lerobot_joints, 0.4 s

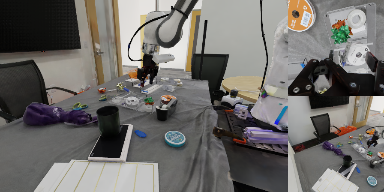R joints -3 16 -1 -133 -8 158 24, 560 -38 139, 14 -6 -99, 38 92 0, 69. Camera 298 636 354, 36 -86 -37, -92 -38 -1
{"j1.pos": -2.7, "j2.pos": 16.1, "j3.pos": -1.1, "j4.pos": -132.9, "j5.pos": -8.1, "j6.pos": 157.8, "j7.pos": 24.5, "grip.pos": 77}

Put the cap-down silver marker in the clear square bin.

{"j1.pos": -2.2, "j2.pos": 19.3, "j3.pos": -1.6, "j4.pos": -130.1, "j5.pos": -8.7, "j6.pos": 158.9, "j7.pos": 25.7, "grip.pos": 77}
